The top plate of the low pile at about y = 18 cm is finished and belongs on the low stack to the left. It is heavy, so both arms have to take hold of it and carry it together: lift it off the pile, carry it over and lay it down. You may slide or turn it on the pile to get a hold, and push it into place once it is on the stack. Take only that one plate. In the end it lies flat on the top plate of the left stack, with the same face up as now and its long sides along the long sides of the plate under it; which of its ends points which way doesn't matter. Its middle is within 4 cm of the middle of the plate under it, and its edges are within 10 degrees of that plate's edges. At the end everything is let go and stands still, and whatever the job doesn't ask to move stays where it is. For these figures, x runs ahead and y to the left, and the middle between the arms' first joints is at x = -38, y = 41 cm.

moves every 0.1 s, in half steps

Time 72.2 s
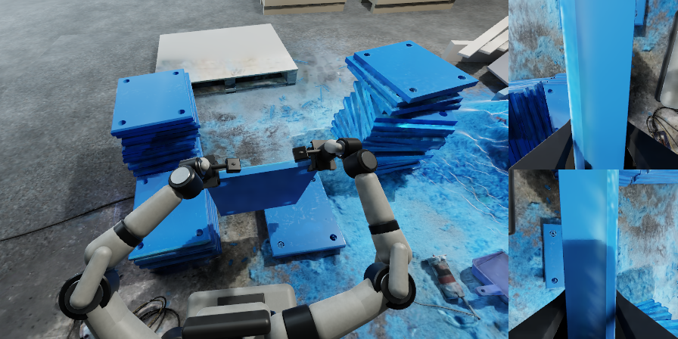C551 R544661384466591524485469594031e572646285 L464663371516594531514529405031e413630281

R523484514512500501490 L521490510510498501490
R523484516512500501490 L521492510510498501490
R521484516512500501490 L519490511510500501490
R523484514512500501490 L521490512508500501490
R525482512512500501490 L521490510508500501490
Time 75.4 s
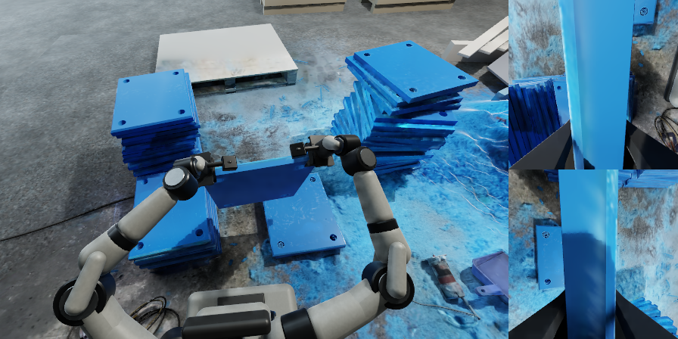C551 R540656385465589529485464592031e570644285 L460659372516591537514535408031e411630278

R451470514516500501490 L446480502508498501490
R449470516516500501490 L444480502508498501490
R447470516516500501490 L442482502508496501490
R443472516516500499490 L440484500506496500490
R441474516516500499490e480482505 L436484501506498500490
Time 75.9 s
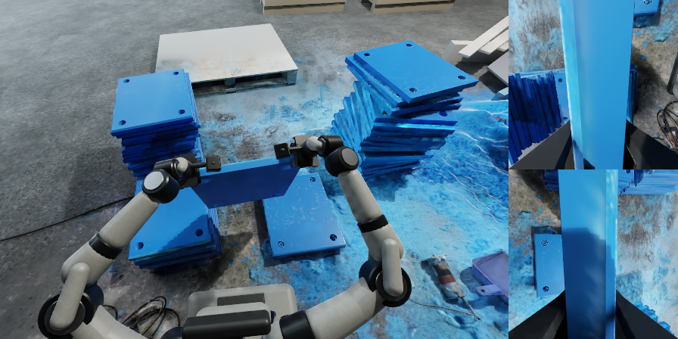C551 R527656385465589530485463592031e568643286 L447658371515591538515536408031e406632273

R437474517516500499490e475482508 L432484501506498498490
R432470519516500499490 L432482501506498498490
R432466521518500499490 L432478501508496499490
R432468521518500499490 L432478501508498499490
R432470523518500499490 L434480503508498499490
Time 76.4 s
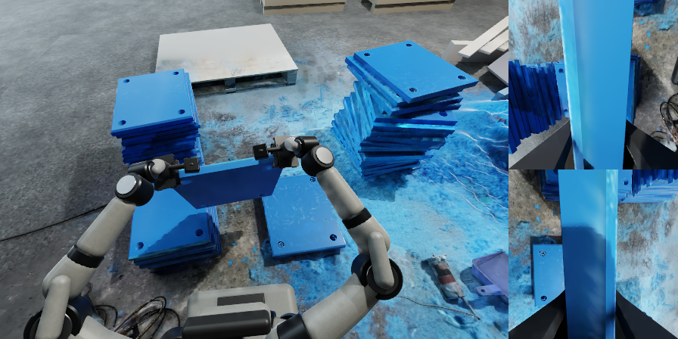C551 R512655385465589530484463591031e563640289 L432658371515591539516537409031e401634267

R432472525518500499490 L434480503506498498490
R432472525518500499490 L436480503506498498490
R432472525518500499490 L436480503508498499490
R432470527520500499490 L436478503508498499490
R432470527520500499490 L438478503508500499490
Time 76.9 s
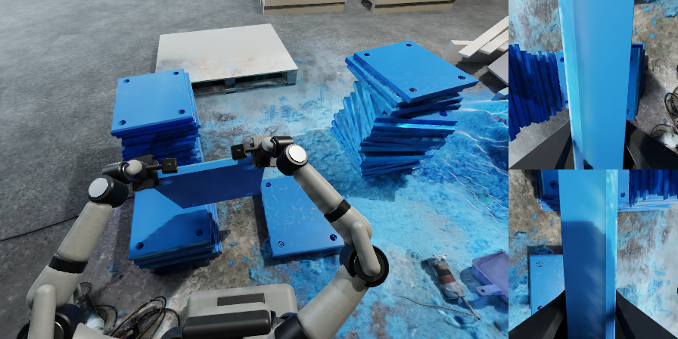C551 R495656386464588530483462591031e557638295 L415658371514590540516538409031e397637264

R432470529520500499490 L440476504508500497490
R434468529520500499490 L442474504508500497490
R434466529522500500490 L443472506510500497490
R434464531524500500490 L443470508512500497490
R433462533524500500490 L445468508512500497490
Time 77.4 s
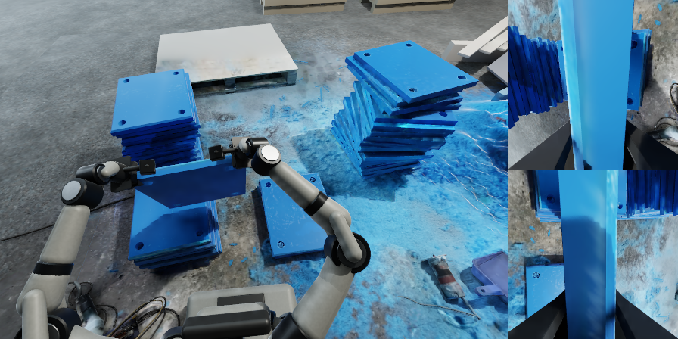C551 R478657387463588531482461590031e549637302 L399659371513590541517539409031e394639263

R433464533522500500490 L445466508510500495490
R434464531522500500490 L447468506510500495490
R436468531522502500490 L449470508510500495490
R435468533524502500490 L451470508512500495490
R437468533524500500490 L453468509512500495490
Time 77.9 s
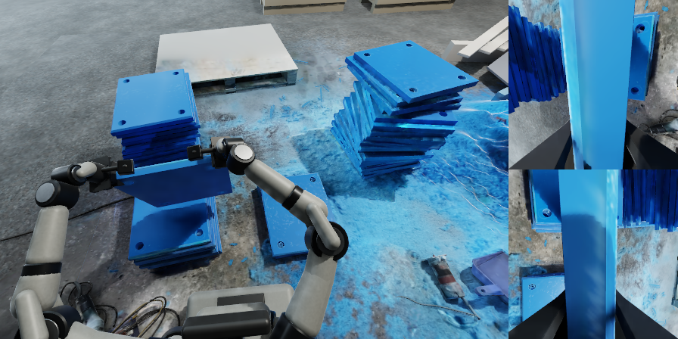C551 R462657388463587531482460590031e538637308 L382660372513590542518540410031e392641265

R439468536524500500490 L457468509513502493490
R443468534524502500490 L461466511513502493490
R445470534522502500490 L463468513513502493490
R449472536522502500490 L467468514513502493490
R453472537522502498490 L471468514513502493490
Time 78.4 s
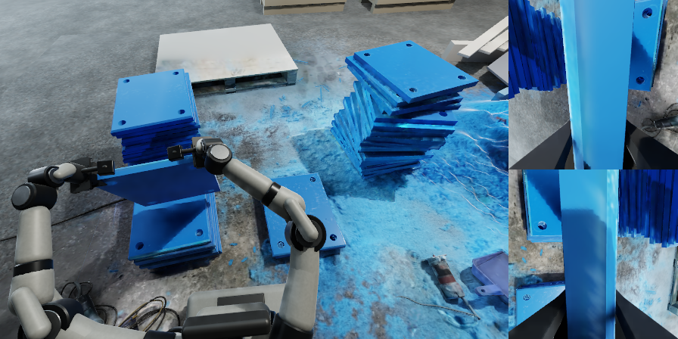C551 R447658389462587532481459589031e526637312 L368660373513589544519541411031e391643269

R459474535522502498490 L477468514513502493490
R463474535522502498490 L481468515513502493490
R467476534522502498490 L487468517515504493490
R469476534522502498490 L489468517515504493490
R476476532522502498490 L493468518515504493490
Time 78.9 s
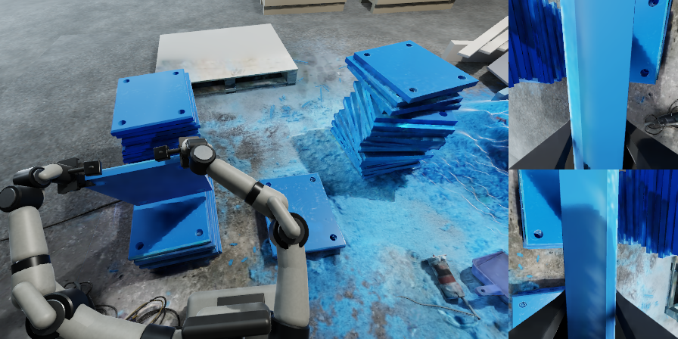C551 R436659391462586533480458588031e517638314 L357661373512589545520542411031e390645274

R478478532522502498490 L497466516513504493490
R492476531520502497490 L509464515513504493490
R502474532520504497490 L519464515513504493490
R510474531520504497490 L527462514515506493490
R512472531522504498490 L529462514515506493490
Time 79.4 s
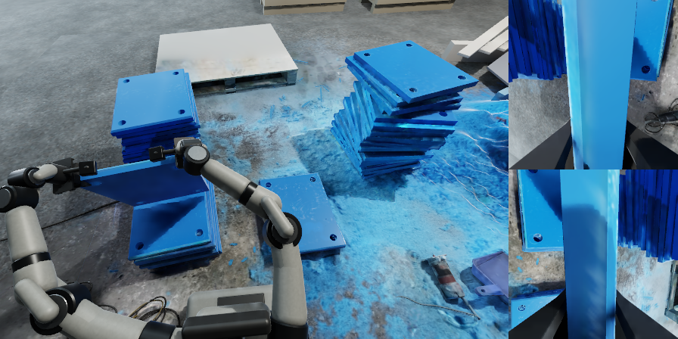C551 R433659391462586533480458588032e514639315 L354662374512589544520542411031e390645276

R512472531522504498490 L529462514515506493490
R512472531522502498490 L529460514515506493490
R512470533522502498490 L529460514515506493490
R512474529518504499490 L529462514514506495490
R512476527516504499490 L529462514512506495490
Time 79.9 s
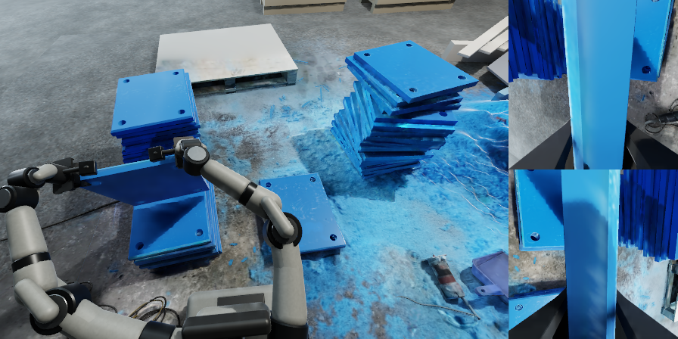C551 R433659391462586534480456588032e514639315 L354661374512589545521542412031e390645276

R512476527516504499490 L527462512513506493490
R512476527516504499490 L529462514512506495490
R512476527516504499490 L529462512512506495490
R512476527516504499490 L529462512512506495490
R512476527516504499490 L529462512512506495490
R512476527516504499490 L529462512512506495490
R512476527516504499490 L527462512512506495490
R512476527516504499490 L527462512512506495490
R510476527516504499490 L529462512512506495490
R500500500500500500490 L500500500500500500490
hold
R512496501 L514496501
R525486510506502500490 L530488502
R537474515510502501490 L538480507508502497490
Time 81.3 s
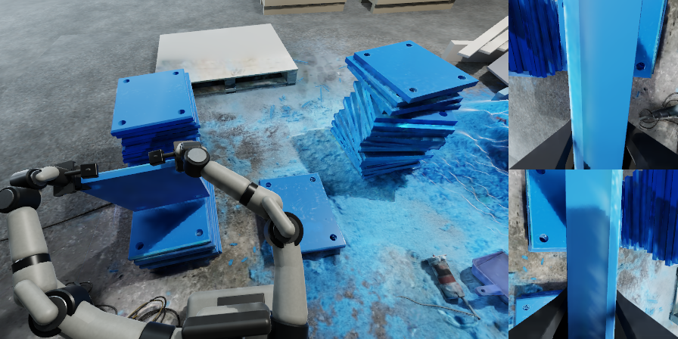C551 R433662388462588529478461589032e515639315 L354664372510591541521538410031e390645275

R543468519512504501490 L543470509510502497490
R541468519512504501490 L543470509510504497490
R535470515512502501490 L540474505510502495490
R533472512510502501490 L530476504510502495490
R535470513510502501490 L520476505510502497490
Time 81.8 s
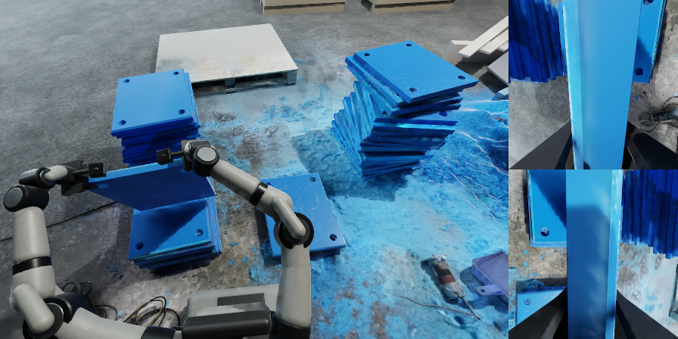C551 R440660388462588529478461589032e521638314 L360663372511591541520538410031e390644271

R537468515512504501490 L524474506510502497490
R541468517512504501490 L530474504510500497490
R543468517512504501490 L532474502508500497490
R543470517512504501490 L530476502508500497490
R531472518512504501490e519494489 L520478501508500497490
